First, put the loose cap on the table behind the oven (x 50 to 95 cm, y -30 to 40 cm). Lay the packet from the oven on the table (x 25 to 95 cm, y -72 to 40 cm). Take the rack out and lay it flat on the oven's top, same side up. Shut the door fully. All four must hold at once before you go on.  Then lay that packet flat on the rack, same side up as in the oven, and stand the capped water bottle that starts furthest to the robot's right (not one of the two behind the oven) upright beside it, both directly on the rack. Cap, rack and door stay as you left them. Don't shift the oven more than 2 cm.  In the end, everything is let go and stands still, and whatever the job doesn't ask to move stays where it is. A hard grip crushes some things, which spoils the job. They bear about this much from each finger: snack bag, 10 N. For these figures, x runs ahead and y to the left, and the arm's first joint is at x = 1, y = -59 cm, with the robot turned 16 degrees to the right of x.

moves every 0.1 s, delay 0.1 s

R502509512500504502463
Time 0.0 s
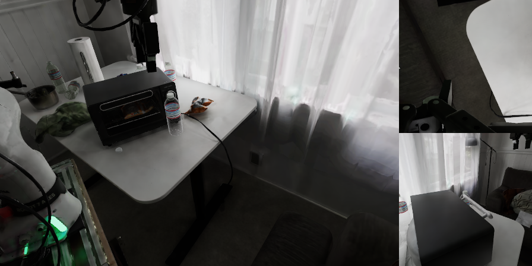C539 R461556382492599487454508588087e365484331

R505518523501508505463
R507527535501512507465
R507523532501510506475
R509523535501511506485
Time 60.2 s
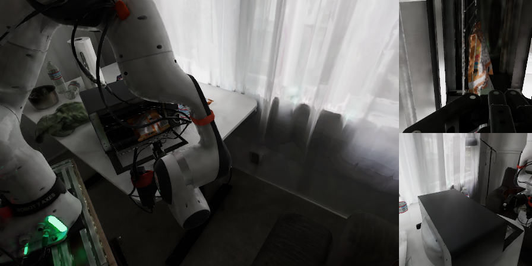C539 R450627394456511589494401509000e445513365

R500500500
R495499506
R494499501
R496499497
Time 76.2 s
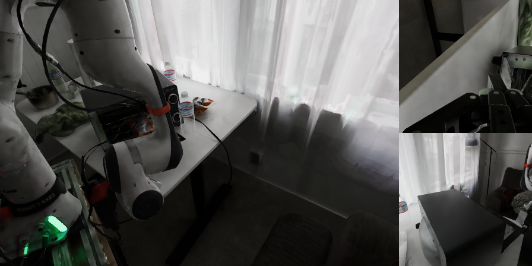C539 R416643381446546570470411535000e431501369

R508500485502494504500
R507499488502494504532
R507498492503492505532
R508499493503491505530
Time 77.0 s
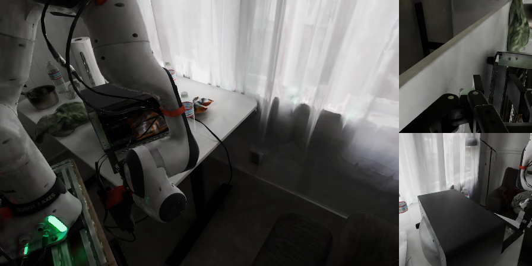C539 R421642380438540567470409527032e435506371

R501501491500496504500
R500500492500497503500
R501500492500497503500
R501500493500498502500
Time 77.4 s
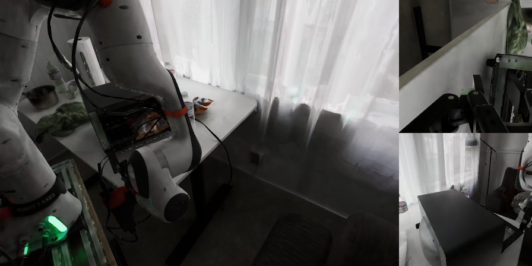C539 R421642378436539566471408526031e436507372

R501501496
hold
hold
hold
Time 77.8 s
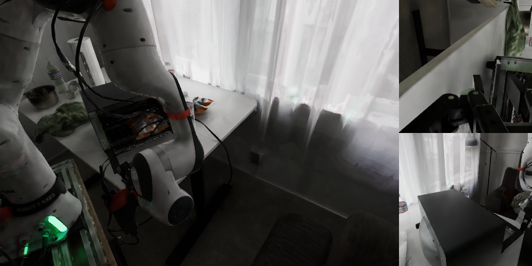C539 R422642377435538565472408526031e438508371

hold
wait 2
R495500509499500500492
R489500517499500500492
R486501522499500500494
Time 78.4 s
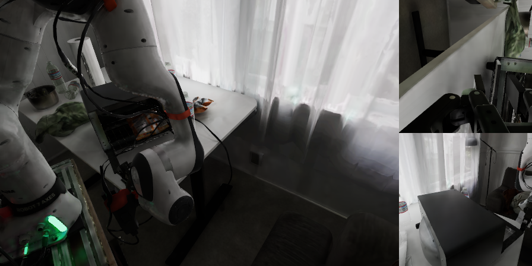C539 R421642378434538565473407526023e438509372

R485502526
R489502521499502499476
R493502515498503498476
R497502509498503497479
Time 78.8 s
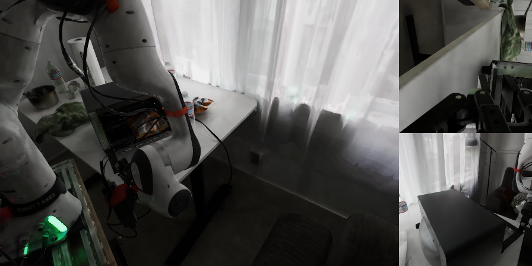C539 R417642383431535564474406524011e437509374

R500502506498504497488
R500501506499503497492
R500501506499503496492
R500501506499503496492
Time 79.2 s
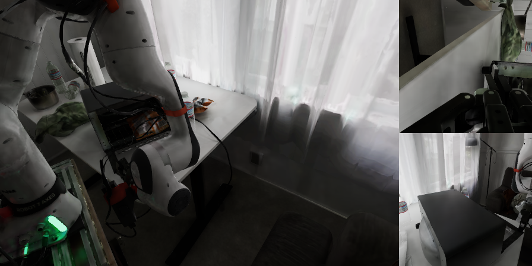C539 R417643383432536564474407525008e436509374

R499501506499503497492
R499500506500502497492
R499501506
R499501506
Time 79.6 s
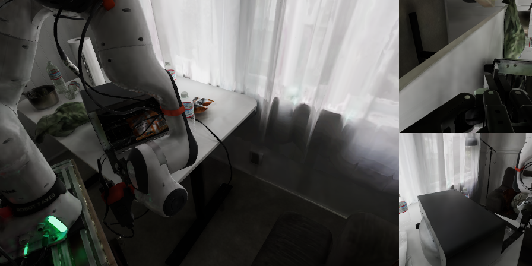C539 R417643383434538565474407527008e436507373

R493500511
R487499516
R482498521
R477497525
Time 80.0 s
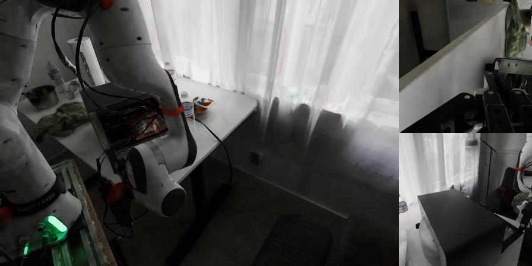C539 R417643383435539565473408528008e435506373

R474497527
R472496528502498501491
R472496528502497501491
R500500500500500500491
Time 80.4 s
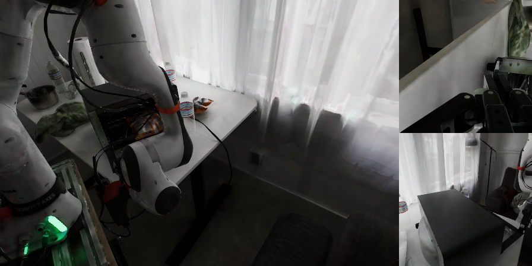C539 R416643384437541566472409530008e433505372

hold
R505500497
R505500497
R501497501
R496493504
R491492507
R487492510
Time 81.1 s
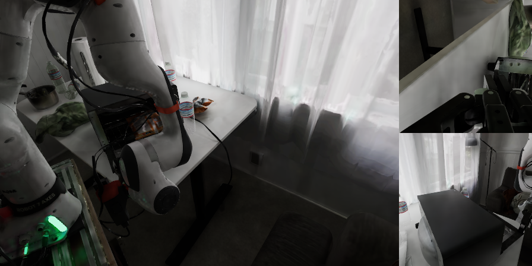C539 R416643384437541566472409531008e433504372

R485492511
R482493513
R479493513
R477494514
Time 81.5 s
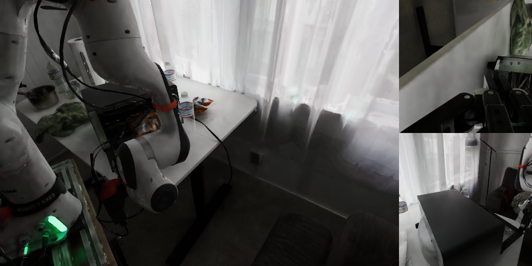C539 R416642384439543566472410532008e431502371

R475494515502498501491
R473495515502497502491
R472495516502497502491
R500500500500500500491
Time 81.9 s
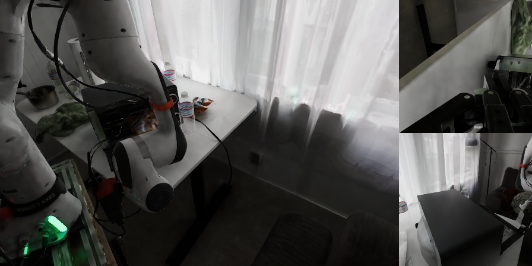C539 R415642385440543567472410533008e430501370

hold
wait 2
R500500500503494503491
R499501499506488506491
R499501499509482509491
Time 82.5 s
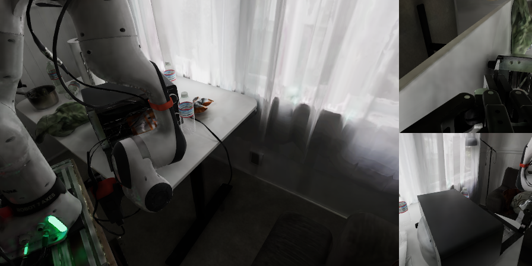C539 R414641385439543567472410533008e431502371

R499502499511478511491
R499503499512476512491
R498504498513475513492
R493503501511480510492
